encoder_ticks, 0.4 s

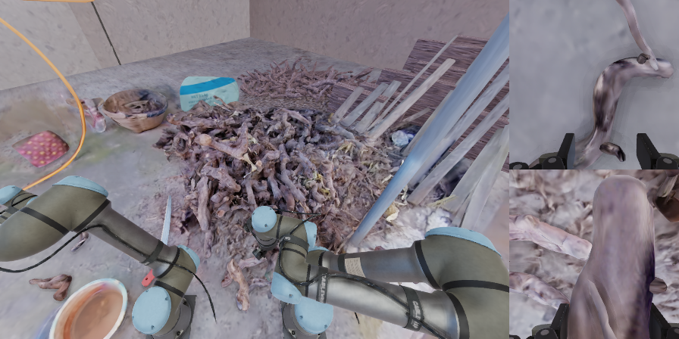R joints -18 -50 -141 -84 83 33, 216 -133 257, 11 -12 -99, 62 -77 16, 67. L joints -18 -128 -79 -66 84 -165, 373 871 165, 6 -9 -99, -83 54 -10, 56. Camera -114 -67 1073, 70 0 -71, 0 -100 0
1847,1483,444,1088,2998,2425,67,1838,589,1153,1299,3001,168,56

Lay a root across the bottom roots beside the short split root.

1940,1309,334,1341,2982,2444,26,1838,589,1153,1299,3001,168,56
